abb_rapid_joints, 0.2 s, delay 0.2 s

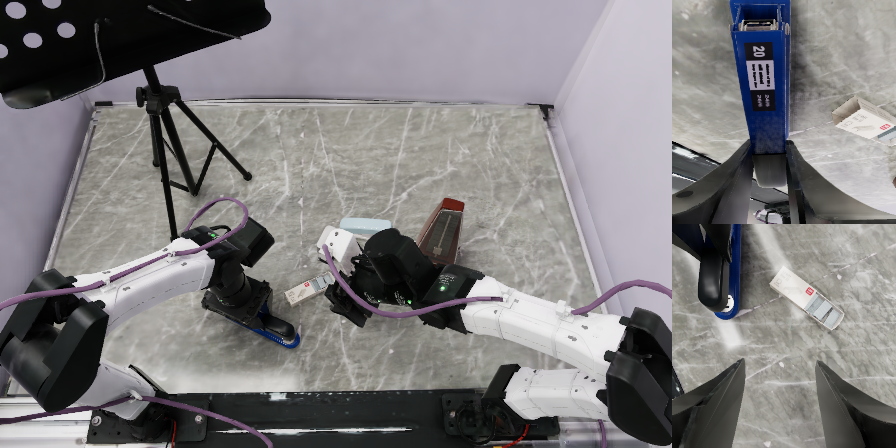R joints 53 69 41 -11 -9 -9, 185 -24 130, 35 71 -61, 91 -41 4, 55. L joints -38 84 49 -52 2 -102, 170 120 51, 3 -7 -100, 90 -44 6, 25. Camera -183 8 952, 53 -3 -85, -2 -100 2
T_ROB_R: MoveAbsJ [53.5,68.7,41.5,-11.2,-8.9,-9.2], vmax, fine, tool0;
T_ROB_R: g_MoveTo 55.4;
T_ROB_L: MoveAbsJ [-38.4,83.7,48.9,-51.9,1.5,-102.1], vmax, fine, tool0;
T_ROB_L: g_MoveTo 24.9;

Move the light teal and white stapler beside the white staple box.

T_ROB_R: MoveAbsJ [39.9,74.8,58.9,-33.8,-18.3,-25.1], vmax, fine, tool0;
T_ROB_R: g_MoveTo 56.1;
T_ROB_L: MoveAbsJ [-31.0,71.9,39.8,-57.7,0.0,-92.6], vmax, fine, tool0;
T_ROB_L: g_MoveTo 18.3;
